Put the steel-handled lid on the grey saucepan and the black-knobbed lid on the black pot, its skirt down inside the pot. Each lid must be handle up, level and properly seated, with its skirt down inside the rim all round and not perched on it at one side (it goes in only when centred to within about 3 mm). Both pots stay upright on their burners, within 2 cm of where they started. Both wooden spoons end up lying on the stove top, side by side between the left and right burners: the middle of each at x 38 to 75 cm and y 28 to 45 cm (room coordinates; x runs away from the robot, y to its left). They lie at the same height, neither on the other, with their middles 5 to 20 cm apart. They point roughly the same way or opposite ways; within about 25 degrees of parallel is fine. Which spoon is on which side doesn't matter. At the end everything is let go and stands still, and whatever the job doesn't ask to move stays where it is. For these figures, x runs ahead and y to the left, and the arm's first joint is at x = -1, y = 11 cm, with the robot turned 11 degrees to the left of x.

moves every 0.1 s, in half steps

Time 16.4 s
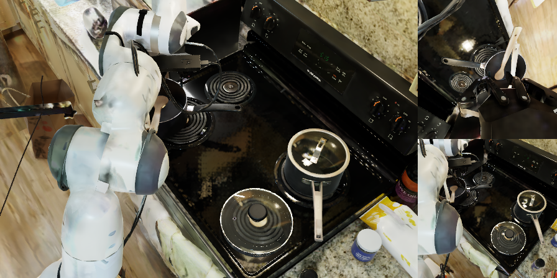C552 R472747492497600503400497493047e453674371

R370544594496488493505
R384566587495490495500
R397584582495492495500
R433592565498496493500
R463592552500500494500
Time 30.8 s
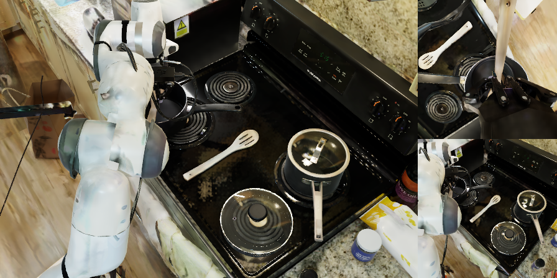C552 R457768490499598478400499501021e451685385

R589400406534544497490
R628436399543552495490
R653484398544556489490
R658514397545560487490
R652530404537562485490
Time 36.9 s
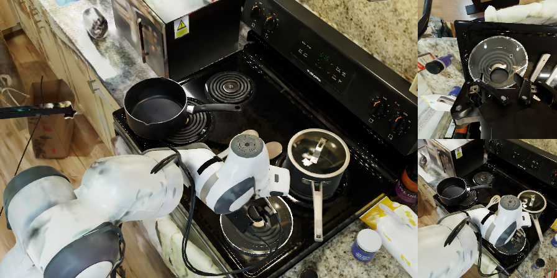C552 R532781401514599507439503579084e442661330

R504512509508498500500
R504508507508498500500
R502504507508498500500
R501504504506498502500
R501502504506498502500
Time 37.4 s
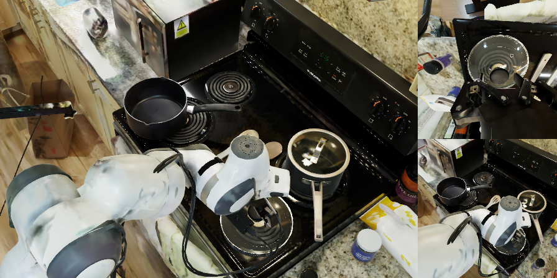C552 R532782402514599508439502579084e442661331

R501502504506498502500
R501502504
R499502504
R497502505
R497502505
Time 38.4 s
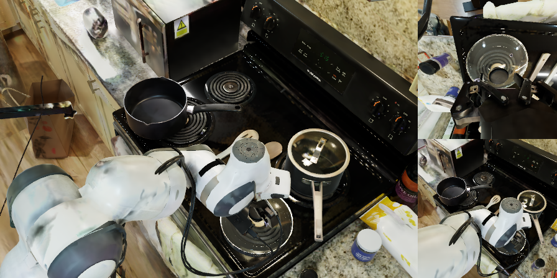C552 R532782403513599511438500579084e443661331

R501500498500500500460
R500500500500500500460
R500500500500500500460
R500500500500500500460
R500500500500500500460
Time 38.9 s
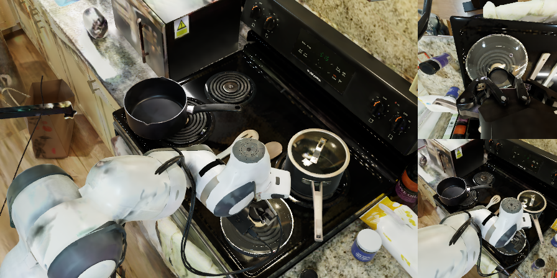C552 R532782403513599511438500579055e443661331

R500500500500500500460
R498472499500500500460
R496444501500498500460
R465418530500492500490
R435394559500484500490
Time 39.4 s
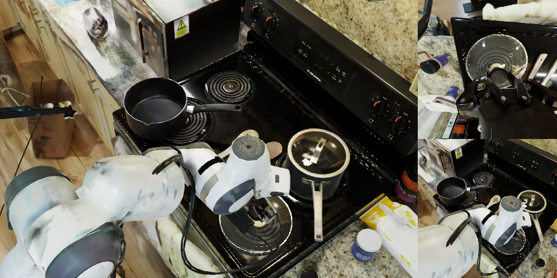C552 R531779404513599510437500578055e442661330

R407388600501476498490
R391394622501472498490
R387408636501470498490
R391420637500472500490
R397428638500472500490
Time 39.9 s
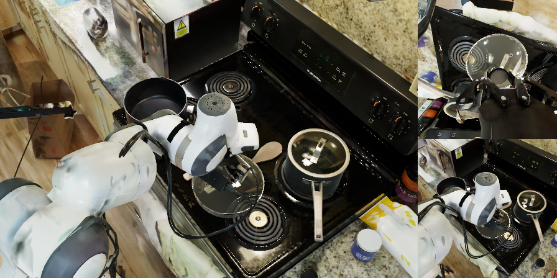C552 R510766427511598514422500562055e436661328

R403430640498472499490
R406434645498470499490
R407436649498470501490
R406438651498468501490
R408438653496468501490
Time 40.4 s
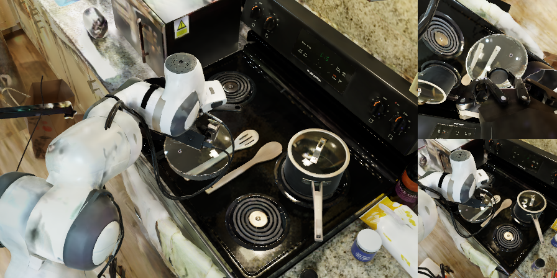C552 R490757452508598517410500543055e438661335

R407438655496468501490
R409438656496466501490
R411440656496466501490
R413440657496466499490
R418450654497470497490
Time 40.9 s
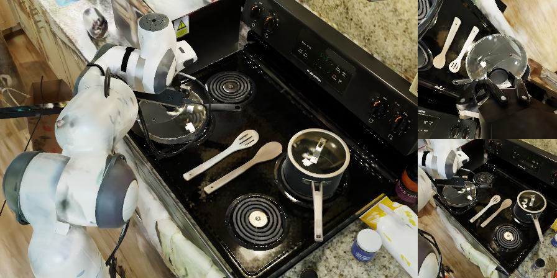C552 R471750476503598518403498525055e443663349

R423458651497472497490
R437478630497478497490
R452494611497486497490
R475506580497492497490
R491512556
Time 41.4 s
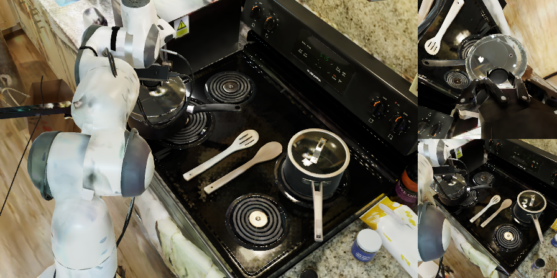C552 R455751499499598518400498508055e447670367

R503506534497502495490
R509498521497504495490
R511484513499506496490
R510476511499506496490
R510472509502506494490
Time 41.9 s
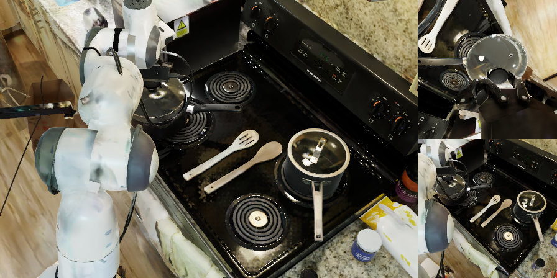C552 R455755501499599517400498507055e448673371

R509470506502506494490
R509472506502506494490
R509472506502506494490
R507476504499506496490
R504484499
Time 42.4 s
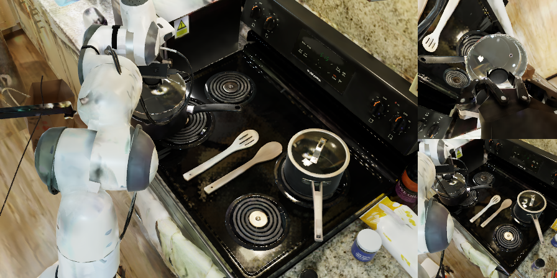C552 R456752502501598517400500509055e448673371

R504492499
hold
R502504499
R502504501
R502504501
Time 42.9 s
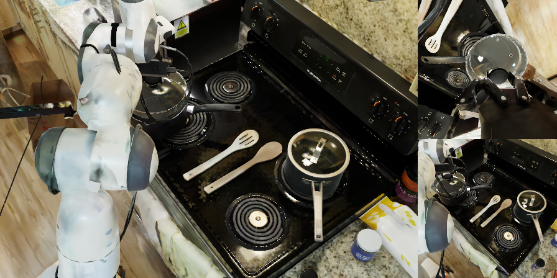C552 R456752502502599517401500510055e448673371

hold
hold
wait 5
R500506500
R498512501
R498518501
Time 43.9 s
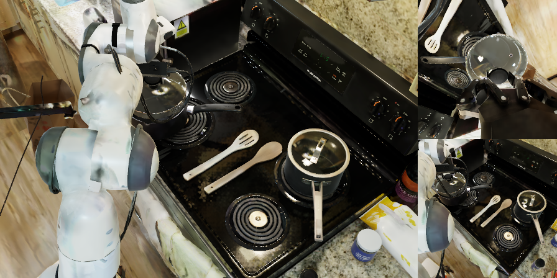C552 R456752502502599516401500510055e448673371

R498520501
R499520502
R499518502
R499512502
R499508502
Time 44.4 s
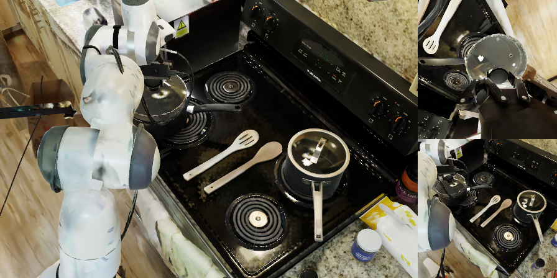C552 R456755502501599515401500510055e449674372

R499504502
R499504502
R499504502
R501504498
R499502496
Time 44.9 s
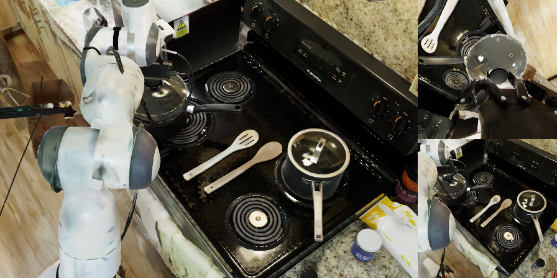C552 R456755503501599516400500510055e449674372

R501500496
R502498494
R502496494
R502496494
R502494494
R501496496
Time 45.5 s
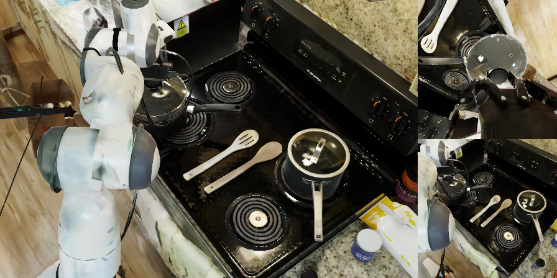C552 R456756503502599517400500510055e449674372

R501496496
hold
hold
hold
hold
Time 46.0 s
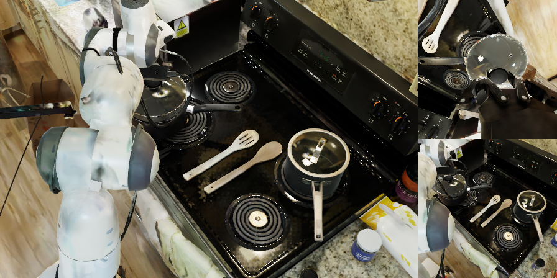C552 R456755502502599517401500510055e449673372

R499506502
R499510502
R499514502
R499516504
R499518504
R498518506
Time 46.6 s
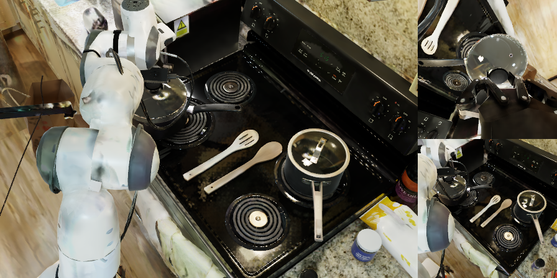C552 R456757501502599516401500510055e449673372

R498514506
R498510506
R500508506
R500506506
R500504506
R498504506
R498504506
R498504506
R498504506
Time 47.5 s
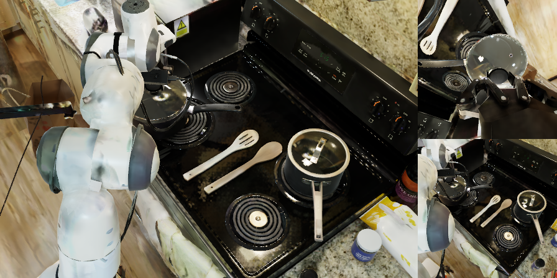C552 R456759501502599516401500510055e449673372

R498504506
R498502506
R498500506
R499498504
R499496504
R499496504
R499496504
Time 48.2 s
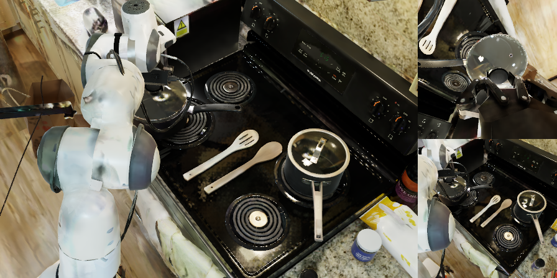C552 R456759502502599517401500510055e449674372

R499496504
hold
hold
hold
hold
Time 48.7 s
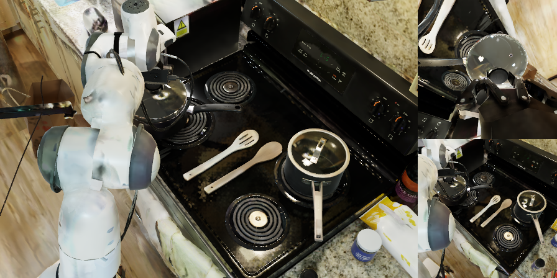C552 R456759503502599517401500510055e449674372

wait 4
R501504496
R499508496
R499514496
R500518494
R502518494
R502518494
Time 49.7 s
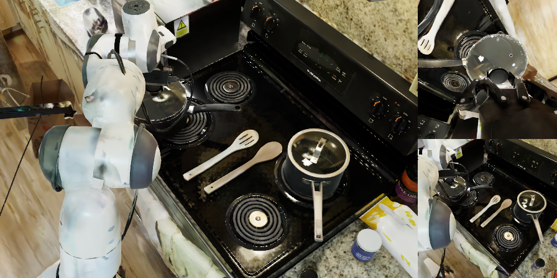C552 R456761503502599516401500510055e449674373

R502514494
R501512496
R501510496502500501523
R501506496502500501523
R501506496504500499523
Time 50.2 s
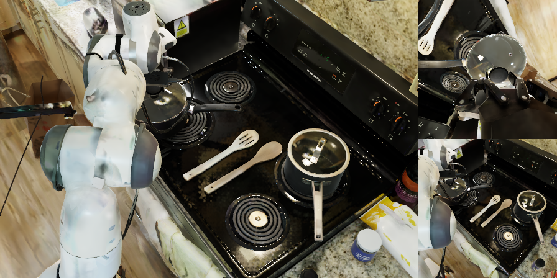C552 R456762503502599516401500510065e449675374

R499506496502500499517
R499486489502500501508
R499462487
R497426466
R496398445
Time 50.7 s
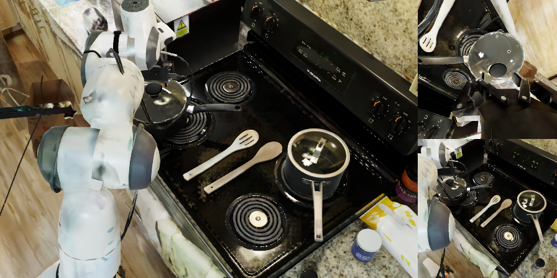C552 R456755503503598518401501510078e448673371

R492400421
R488412404
R488442404495498503500
R489468408495496505500
R492492430495494505500
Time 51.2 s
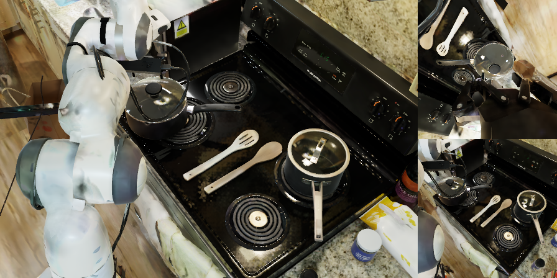C552 R455739492504598519401502512078e444667360

R495508449495494505500
R497516464495494505500
R497518472495494505500
R496516476495494505500
R495512478497494505500
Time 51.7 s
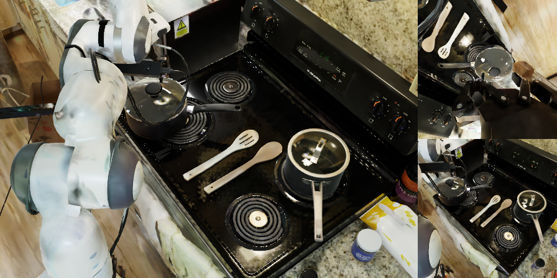C552 R455739489503598518401501512078e443666357

R497508481497496503500
R498504485
R496500491
R495500497
R496500501
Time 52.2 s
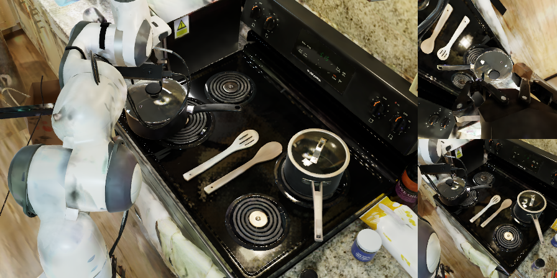C552 R455740487502599517401500510078e443665355

hold
hold
hold
hold
hold
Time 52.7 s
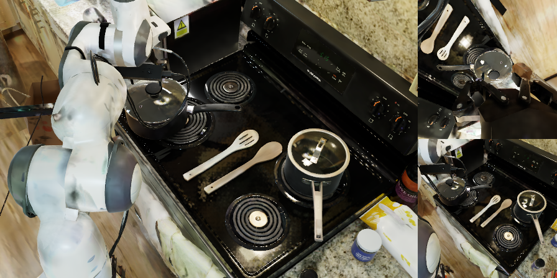C552 R455740487502599517401500510078e443665355

hold
hold
hold
hold
hold
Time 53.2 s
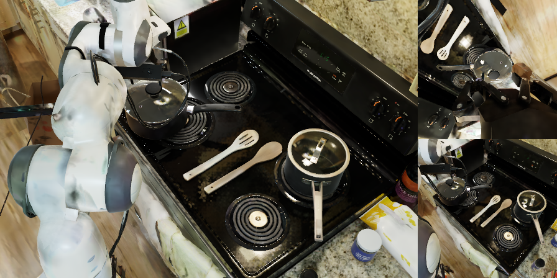C552 R455740487502599517401500510078e443665355

hold
hold
hold
hold
hold
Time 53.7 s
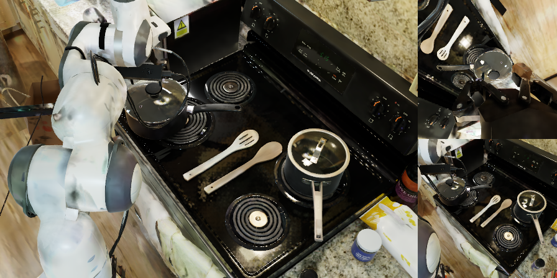C552 R455740487502599517401500510078e443665355

hold
R499498504
R499498504
R501496504
done
